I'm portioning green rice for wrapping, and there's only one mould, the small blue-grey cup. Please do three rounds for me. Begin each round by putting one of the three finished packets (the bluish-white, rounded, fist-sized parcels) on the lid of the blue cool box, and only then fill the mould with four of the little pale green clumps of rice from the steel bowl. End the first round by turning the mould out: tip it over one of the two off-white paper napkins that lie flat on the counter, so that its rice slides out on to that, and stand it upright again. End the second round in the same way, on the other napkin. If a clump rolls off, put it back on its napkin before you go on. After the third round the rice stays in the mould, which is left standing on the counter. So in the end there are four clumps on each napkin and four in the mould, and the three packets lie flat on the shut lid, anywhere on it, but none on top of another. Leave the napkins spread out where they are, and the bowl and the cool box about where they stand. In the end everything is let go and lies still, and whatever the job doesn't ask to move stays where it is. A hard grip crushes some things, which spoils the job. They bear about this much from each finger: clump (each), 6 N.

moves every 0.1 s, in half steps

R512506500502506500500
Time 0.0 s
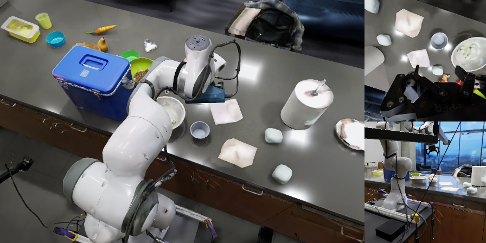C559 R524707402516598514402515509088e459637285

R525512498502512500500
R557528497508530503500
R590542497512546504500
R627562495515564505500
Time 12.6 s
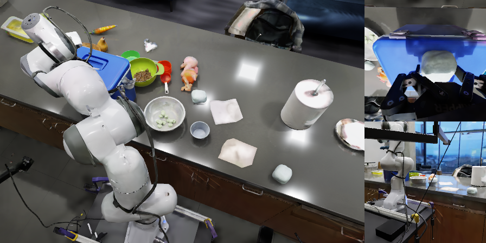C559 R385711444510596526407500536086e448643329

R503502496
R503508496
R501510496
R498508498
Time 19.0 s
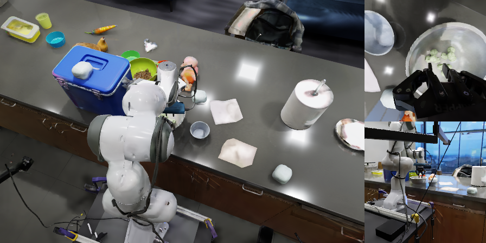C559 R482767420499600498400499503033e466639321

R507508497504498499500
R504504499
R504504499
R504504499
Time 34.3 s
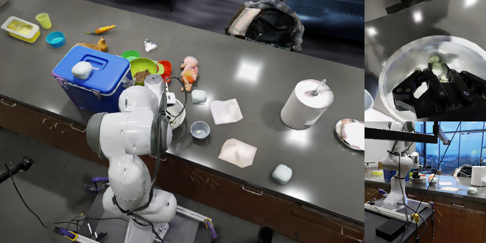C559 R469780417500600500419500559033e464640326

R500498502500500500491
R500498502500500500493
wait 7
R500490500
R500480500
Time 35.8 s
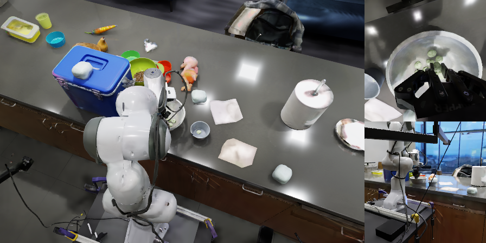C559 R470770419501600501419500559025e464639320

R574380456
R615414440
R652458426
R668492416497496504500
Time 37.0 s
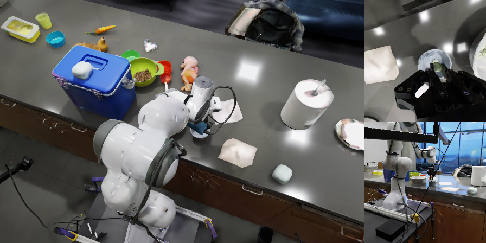C559 R519766399501600499421501561025e470637311

R498514500
R496506501504494503500
R498502502504494501500
R496502501504494501500
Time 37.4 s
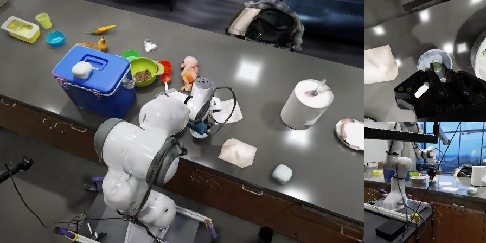C559 R519767400501600499420501560025e470637312

R496504499
R494504497
R494502497
R494500497
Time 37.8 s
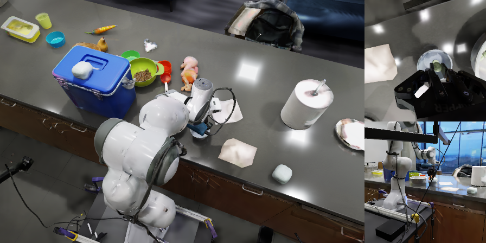C559 R519767400501600500419501558025e470637312

hold
hold
hold
hold
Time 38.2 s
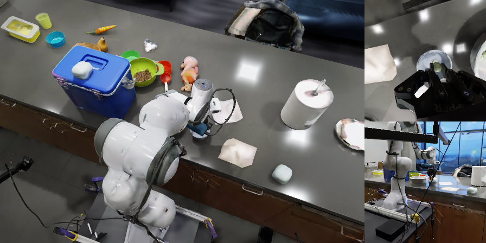C559 R518768400500600500419500559025e470637312

R500508500
R500520500
R500542500
R502560500
R504564503
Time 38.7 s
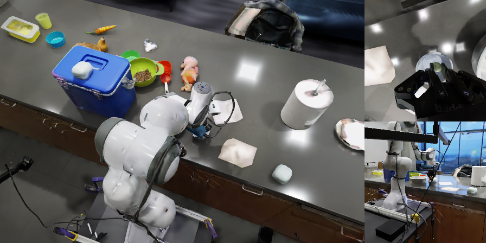C559 R518771399500600502419499559025e471638313

R505560505
R507542507496500501507
R507526509496500501507
R507514509498500500506
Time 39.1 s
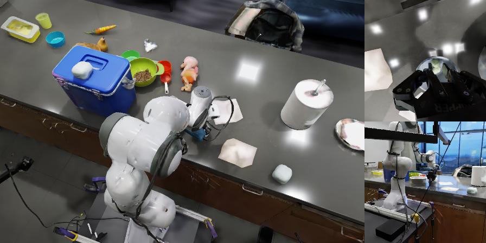C559 R518777398500600501419500559032e472639317

R506508511
R506506511
R507508509
R507508509
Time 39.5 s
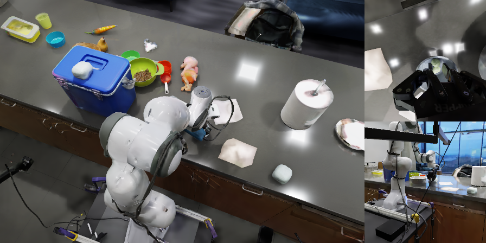C559 R518777399500600501419500559032e472639317

R505506509
R505506507
R503502505
R502484502
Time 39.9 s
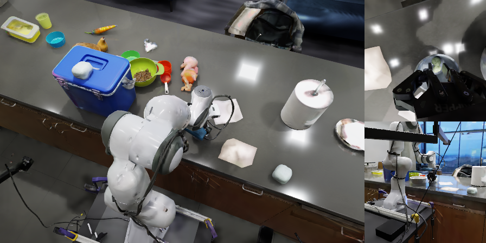C559 R519778400500600500419500559032e473639319

R500466500
R494424499
R488386496
R469380501498496502500
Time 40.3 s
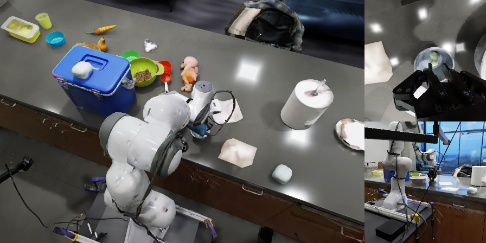C559 R519770403500600501419499558032e472638317

R457388505498492500500
R423422524496476499500
R396452540494464497500
R371476560494452497500
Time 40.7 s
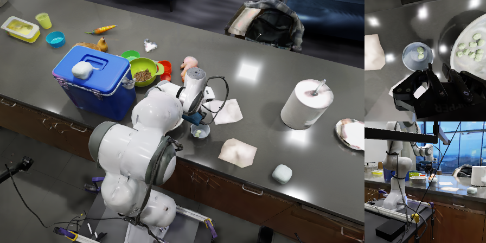C559 R507759410499600503412498548032e468637311

R358486572494444497500
R359492578492442497500
R367494581492444499500
R396502568492448499500
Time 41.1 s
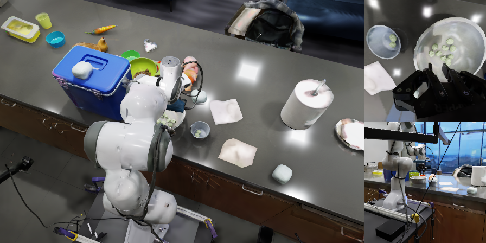C559 R484757423499600503402499520032e465638316

R422510556492450499500
R445534540492466499500
R456554531494480497500
R474558520494490497500
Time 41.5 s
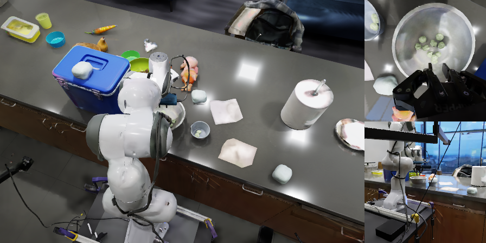C559 R473761430499600501400499504032e465640324

R490556513496496497500
R503534507
R508514503
R508500501
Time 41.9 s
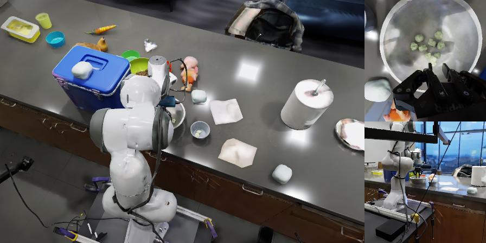C559 R471769431498600499400498503032e465642330

R508492501
R508492499
R509494497
R509494495
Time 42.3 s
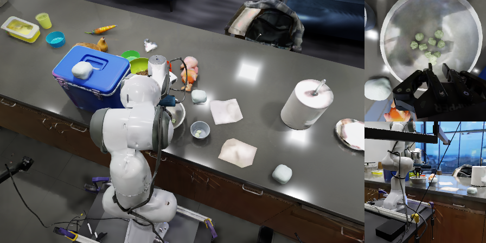C559 R471768432499600500400499502032e465642330

R507496495
R507496495
R503496494
R501496496
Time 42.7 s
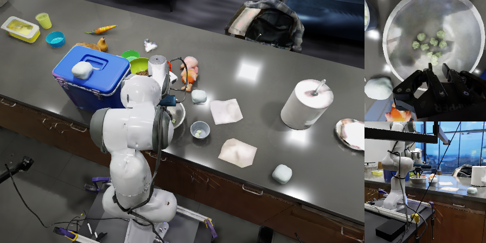C559 R472768432500600500400500502032e465642330

R499496496
R499496496
R499498496
R499498494
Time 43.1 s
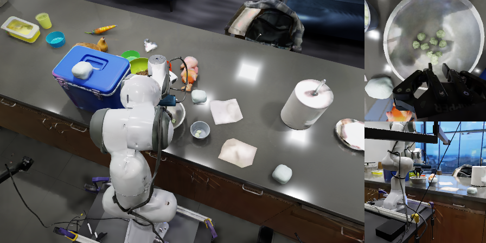C559 R472768432500600500400500503032e465642329

R499500494
R499502494
R499502494
R499502494
R499500496
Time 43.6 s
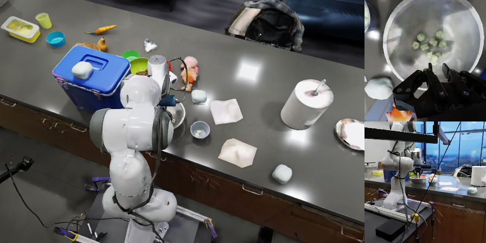C559 R472768432500600500400500502032e465642329

hold
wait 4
R501510496
R501522492
R501534494
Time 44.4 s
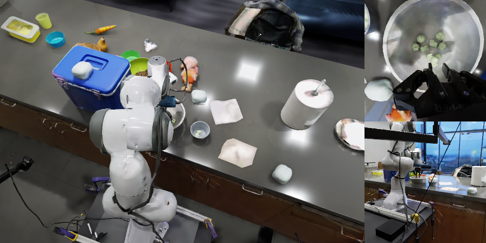C559 R472769430500600499400500503032e465642329

R502544500
R501548508
R502550514
R501550516
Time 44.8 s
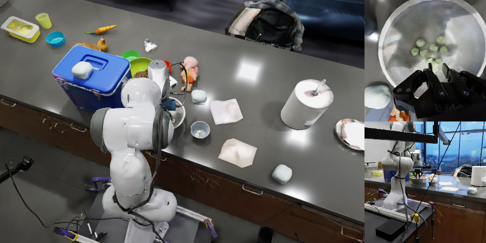C559 R472774428500600498400500503032e465642331

R501546518
R501538516
R501532516
R501524516
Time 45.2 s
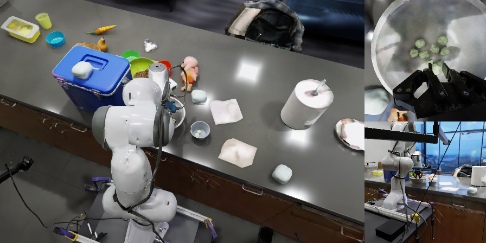C559 R472777428500600498400500503032e465643333

R503520517
R503518517
R503516517
R501516516
R501516516
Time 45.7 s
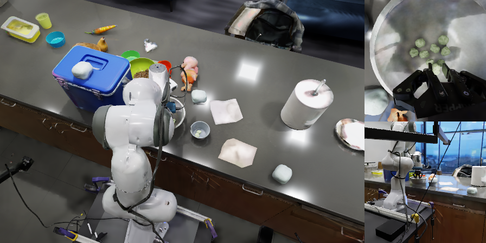C559 R472778429500600499400500503032e465644333

R502514514504500499490
R500510510502500500490
R501504506500500500492
R501500504
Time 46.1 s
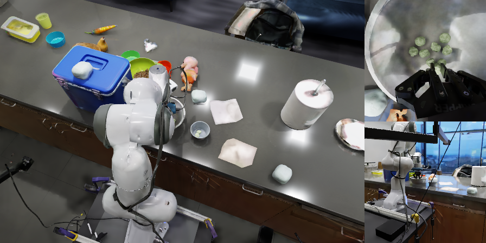C559 R472780430500600500400500502022e466644335

R501498504
R501498504
R501498504
R499498504
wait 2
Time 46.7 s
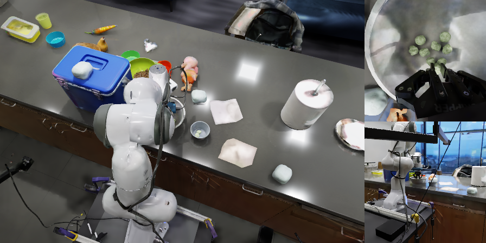C559 R472780430500600500400500502022e466644335

R500490500
R500482498
R500454498
R499428494
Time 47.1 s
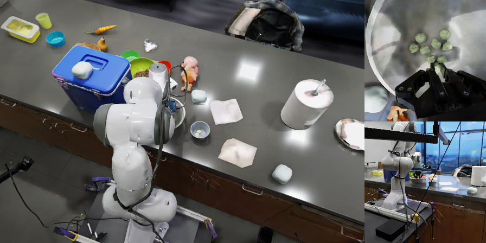C559 R472778432500600500400500502022e465644334

R509390485
R516360474
R551372450
R581396426
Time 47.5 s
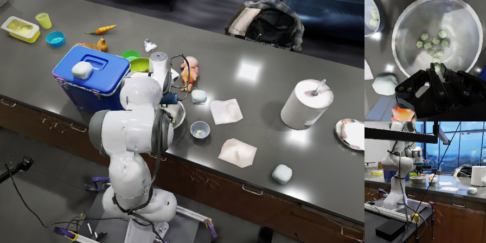C559 R476762431501600500400501504022e465641326

R615440404
R634476386
R642498376500494502500
R638506375500494502500
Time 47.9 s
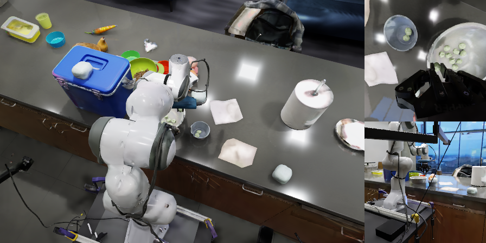C559 R499757419501600499400501505022e468638317

R631506382502494502500
R626506391504494503500
R596526412504492501500
R570546431504492501500
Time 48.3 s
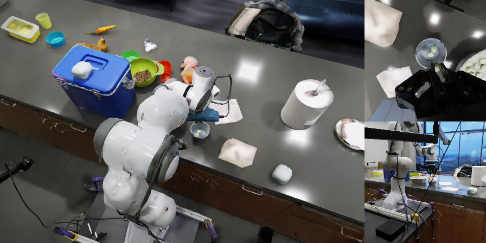C559 R518759406500600498400500505022e470637313

R532552457504492499500
R508552477504492501500
R496536489504494501500
R493522493504494501500
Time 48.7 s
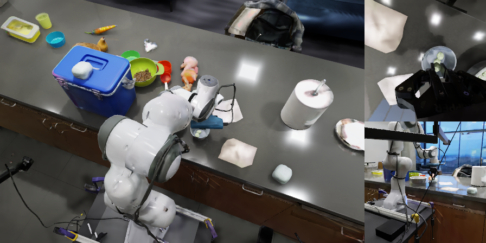C559 R523766401500600498400500504022e472638314

R493510495504494501500
R493502495504494501500
R493500495504496501500
R493500495504496501500
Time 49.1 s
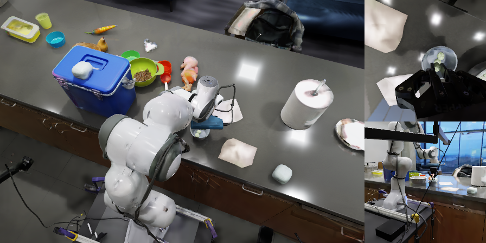C559 R523767401500600498400501503022e472638315

R493500495
R493500495
R493496495
R494494497
